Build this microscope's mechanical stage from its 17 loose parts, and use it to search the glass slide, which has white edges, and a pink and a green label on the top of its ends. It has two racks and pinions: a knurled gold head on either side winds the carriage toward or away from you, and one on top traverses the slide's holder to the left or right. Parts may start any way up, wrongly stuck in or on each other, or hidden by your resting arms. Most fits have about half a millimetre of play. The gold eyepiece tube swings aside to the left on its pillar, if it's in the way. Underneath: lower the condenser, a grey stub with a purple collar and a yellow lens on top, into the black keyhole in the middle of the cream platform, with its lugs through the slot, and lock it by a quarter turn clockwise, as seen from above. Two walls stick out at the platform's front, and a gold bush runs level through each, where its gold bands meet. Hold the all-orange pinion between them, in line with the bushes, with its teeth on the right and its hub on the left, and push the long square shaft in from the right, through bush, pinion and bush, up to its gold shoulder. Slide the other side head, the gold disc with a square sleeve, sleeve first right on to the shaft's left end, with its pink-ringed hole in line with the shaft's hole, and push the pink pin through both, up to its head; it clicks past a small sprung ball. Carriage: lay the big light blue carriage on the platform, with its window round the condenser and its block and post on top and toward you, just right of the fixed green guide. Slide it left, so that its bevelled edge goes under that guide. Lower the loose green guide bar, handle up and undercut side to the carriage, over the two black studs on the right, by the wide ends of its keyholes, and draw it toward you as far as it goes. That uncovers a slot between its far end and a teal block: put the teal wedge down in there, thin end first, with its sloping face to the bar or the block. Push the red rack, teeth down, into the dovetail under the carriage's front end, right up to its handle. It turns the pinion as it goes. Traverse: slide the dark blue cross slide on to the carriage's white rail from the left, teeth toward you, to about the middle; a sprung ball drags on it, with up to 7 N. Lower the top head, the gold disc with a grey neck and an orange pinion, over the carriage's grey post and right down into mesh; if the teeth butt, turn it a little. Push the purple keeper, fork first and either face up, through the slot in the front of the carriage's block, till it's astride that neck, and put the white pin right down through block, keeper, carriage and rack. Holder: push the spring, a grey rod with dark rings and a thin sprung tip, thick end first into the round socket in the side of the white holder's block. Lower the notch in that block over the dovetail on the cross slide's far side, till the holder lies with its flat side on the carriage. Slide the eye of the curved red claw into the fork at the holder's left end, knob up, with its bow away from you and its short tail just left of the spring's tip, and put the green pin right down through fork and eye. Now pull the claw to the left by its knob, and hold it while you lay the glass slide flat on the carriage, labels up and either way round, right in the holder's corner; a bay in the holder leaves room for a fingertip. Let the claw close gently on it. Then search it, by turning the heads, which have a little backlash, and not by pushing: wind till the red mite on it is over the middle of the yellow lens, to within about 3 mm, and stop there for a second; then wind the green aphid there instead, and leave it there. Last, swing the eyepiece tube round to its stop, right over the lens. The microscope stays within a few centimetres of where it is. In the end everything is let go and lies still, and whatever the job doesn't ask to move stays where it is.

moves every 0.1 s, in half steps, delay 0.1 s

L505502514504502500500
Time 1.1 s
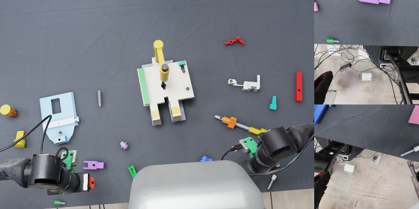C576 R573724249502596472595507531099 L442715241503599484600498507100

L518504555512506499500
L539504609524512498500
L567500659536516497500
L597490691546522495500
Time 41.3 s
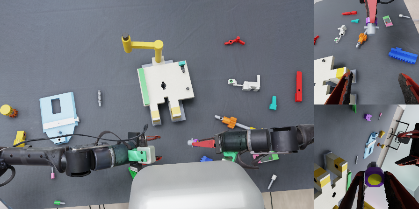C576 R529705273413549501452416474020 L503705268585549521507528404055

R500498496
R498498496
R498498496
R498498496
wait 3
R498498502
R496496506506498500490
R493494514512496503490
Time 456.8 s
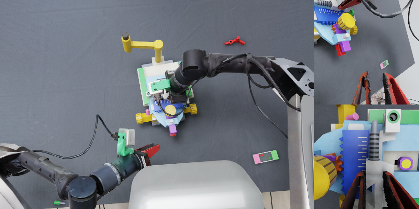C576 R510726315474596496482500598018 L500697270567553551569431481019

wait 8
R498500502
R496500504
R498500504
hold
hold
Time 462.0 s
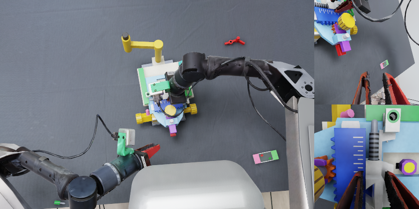C576 R510731315473596496483499599028 L500697270567553551569431481019

hold
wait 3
R504488500
R506476500
R508468503
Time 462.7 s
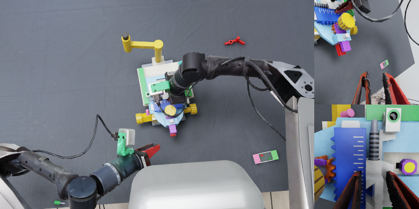C576 R510730315473596496483499598026 L500697270567553551569431481019

R508464501
R510466501
R508474501
R504486500
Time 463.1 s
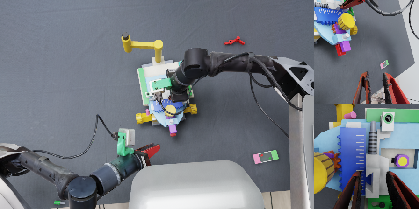C576 R511724316473596497482499598026 L500697270567553551569431481019

R502494498
R502498496
R502498496
R502498498
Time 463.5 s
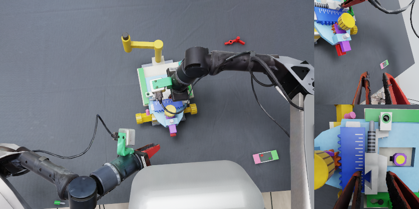C576 R511723316473596497482499598026 L500697270567553551569431481019

hold
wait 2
L478512525500492504500
L414542580499466514500
L324572638496436528500
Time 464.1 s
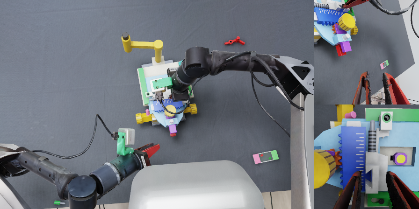C576 R511723316473596496482499598026 L498698273565554553571431483019

L249586651494420536500
L319554590496448524500
L326542556497454520500
L359534536495464516500
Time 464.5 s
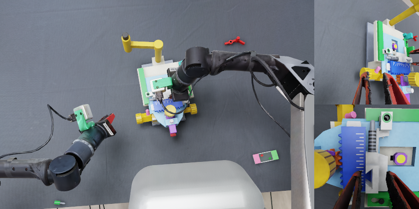C576 R511723316473596496482499598026 L461710296529564571582445516019

L396524523497474512500
L462510503498492504500
L494506500
L496504500
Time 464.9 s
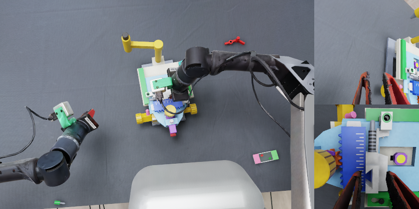C576 R511723316473596496482499598026 L448712299517566573582450527019

L496504500
L496504500
L498504502
hold
hold
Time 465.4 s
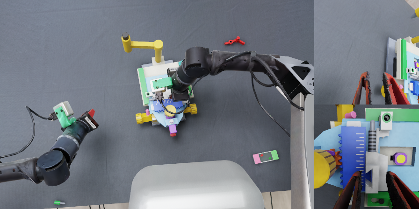C576 R511723316473596496482499598026 L448713299517566573582450527019

hold
R505500510502508504500
R521498542503528508500
R546498581507552513500
R569496607509568515500
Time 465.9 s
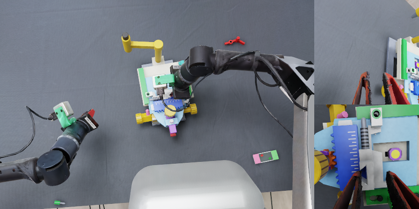C576 R514723322469595503501497600026 L448713299517566573582450527019

R584494614509570517500
R581492598509560517500
R560492566507540511500
R530496530504516504500
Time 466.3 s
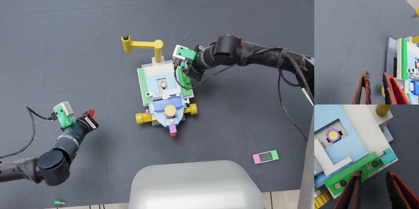C576 R527721338464591520539495592026 L448713299517566573582450527019

R505500510
R498500506
R498500506
R498500506
R498500506
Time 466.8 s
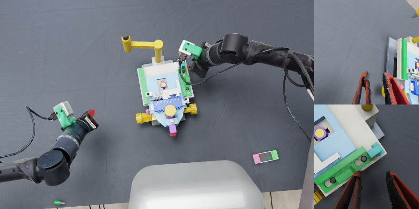C576 R529721341464591523543494590026 L448713299517566573582450527019

hold
hold
R505506512502506502500
R529520544505524508500
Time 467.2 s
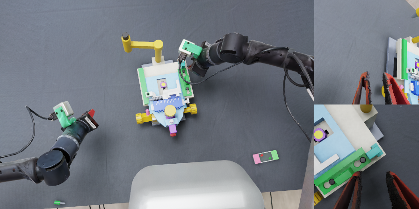C576 R529721342464590524544494590026 L448713299517566573582450527019

R566540583509548517500
R615562608511566521500
R656574615513574521500
R681576605517572519500
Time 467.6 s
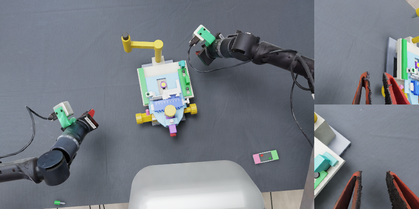C576 R541728360463582543572495569026 L448713299517566573582450527019

R691574581517564517500
R681568555515552513500
R652554533511538509500
R599534515506522504500
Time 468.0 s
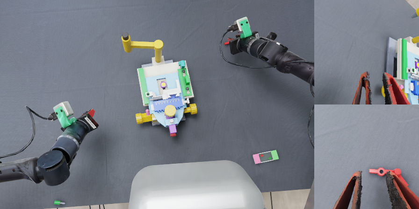C576 R574740376476571566594500535026 L448713299517566573582450527019

R546516503502510500500
R510504499
hold
hold
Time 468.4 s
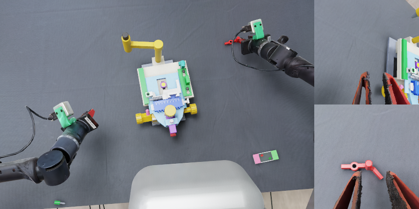C576 R584743377480570569596500528026 L448713299517566573582450527019

hold
R500502498498500502519
R500502498498500502519
R498500500500500500510
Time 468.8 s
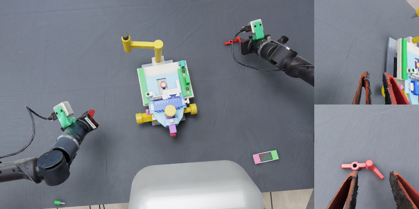C576 R584743377480570568596501528039 L448713299517566573582450527019

hold
hold
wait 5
R498508504
R491528515500496502500
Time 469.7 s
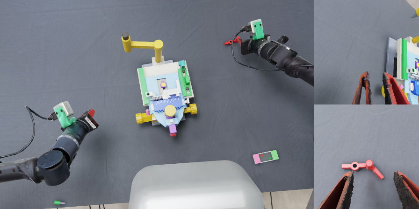C576 R584743377480570568596501528044 L448713299517566573582450527019

R484548529500492502500
R478562533500494504500
R474556528
R479538519502498502500
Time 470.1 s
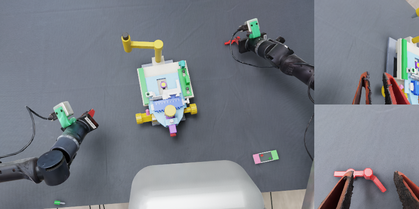C576 R583751383476569568595501531044 L448713299517566573582450527019

R485518509
R494506502
hold
hold
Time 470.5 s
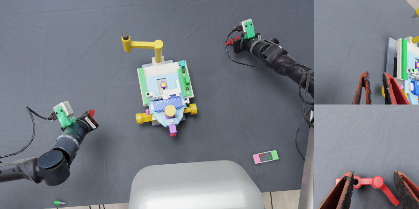C576 R579754385475569568595502533044 L448713299517566573582450527019

hold
R502502500500500500460
R502500500500500500460
R502500500500500500470
R500500500500500500489
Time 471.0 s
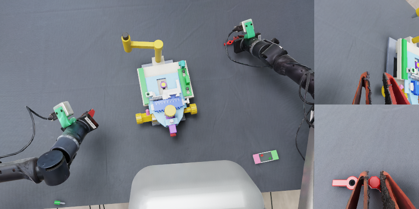C576 R580754385475569568595502533011 L448713299517566573582450527019

R500500500500500500489
R500502500500500500489
R502488500
R500476500
R502468500
R500460504
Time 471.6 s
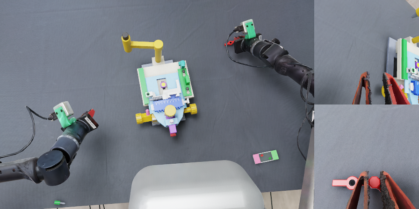C576 R580753384475569568595502532011 L448713299517566573582450527019

R500460504
R500470504
R500482504
R498492502
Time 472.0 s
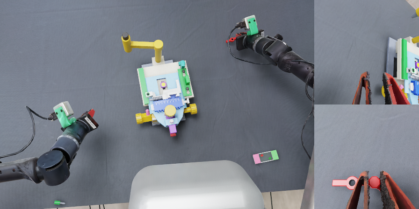C576 R580747385475569568595502532011 L448713299517566573582450527019

R496496500
R496496500
R498496502
R498496502
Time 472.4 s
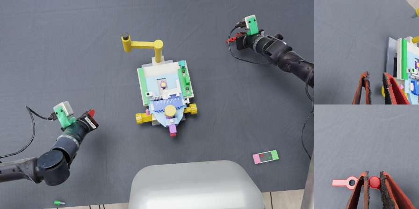C576 R580747385475569568595502532011 L448713299517566573582450527019

R498494502
R498496500
hold
hold
hold
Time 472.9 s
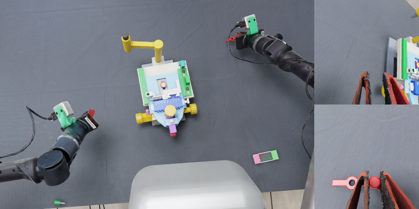C576 R580747385475569568595502532011 L448713299517566573582450527019

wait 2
R496470504
R488406505500500502490
R482348503502498504490
R488356503
R502426502
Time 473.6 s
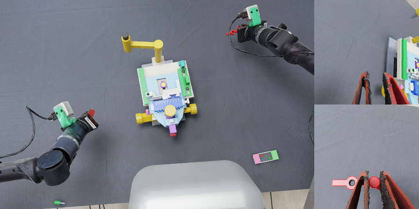C576 R577728385474569568594503533011 L448713299517566573582450527019

R506488496
R502510494
R498508496
R500506498
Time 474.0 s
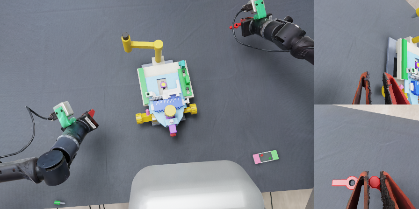C576 R577722385474568569594503533011 L448713299517566573582450527019

R500504498
R500504498
hold
R447502486498488500490
R317500445496456500490
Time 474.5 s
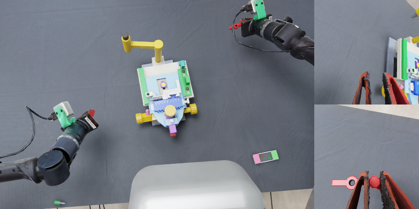C576 R577723384473568568594503534011 L448713299517566573582450527019

R164490372496416500490
R233486395498434502490
R218474342500424502490
R220464282506408498490
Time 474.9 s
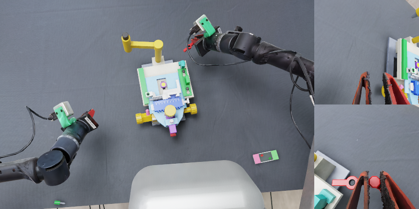C576 R529723364449571549572504570011 L448713299517566573582450527019

R282466324504430502490
R324466327504438504490
R402476377506456498490
R432480415502472502490
